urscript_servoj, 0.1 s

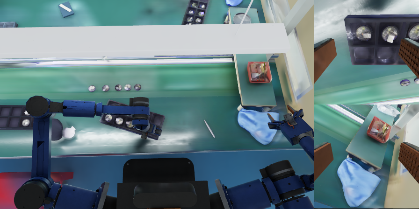R joints 85 -89 -152 76 116 -35, 324 -506 358, 80 3 -60, 30 -89 35, 75. L joints -15 71 -93 87 -72 -73, 320 50 130, 20 -7 -98, 33 94 -1, 74. Camera -14 21 1295, 38 -1 -93, -2 -100 0
servoj([1.4833, -1.5469, -2.6549, 1.3236, 2.0313, -0.6079]) # right
rq_move(0) # right
servoj([-0.2593, 1.2449, -1.6224, 1.5199, -1.2639, -1.2747]) # left
rq_move(6) # left

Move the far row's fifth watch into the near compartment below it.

servoj([-0.2670, 1.2406, -1.6257, 1.5150, -1.2646, -1.2745]) # left
rq_move(1) # left
